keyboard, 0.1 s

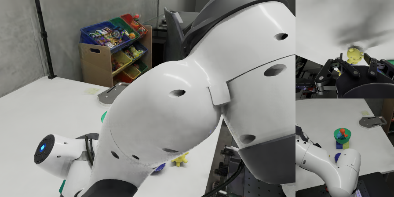R -85 618 513, 42 82 39, -69 1 72, 76. Camera 644, 0 49 87, 100 0 0

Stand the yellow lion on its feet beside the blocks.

> x1
